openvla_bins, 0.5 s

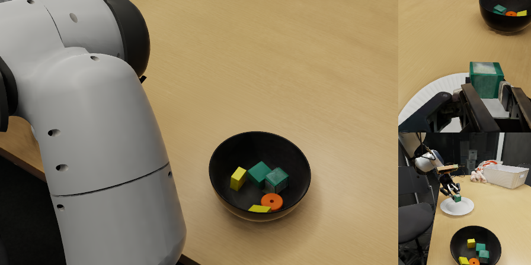R -187 -61 1049, 86 40 32, -15 79 -60, 37. Camera 856, 0 -64 -77

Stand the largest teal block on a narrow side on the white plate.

118 136 147 120 134 109 0
